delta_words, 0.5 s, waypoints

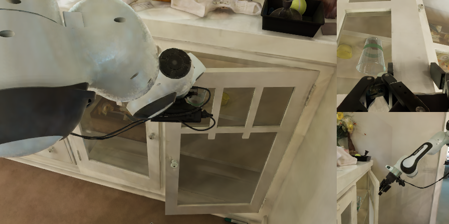R 18 596 705, 2 79 62, -100 0 3, 58. Camera 404, 0 69 73, 100 0 0

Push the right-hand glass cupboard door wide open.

R left 2 up 2 away 2 tipaway 1 ccw 1 open 30
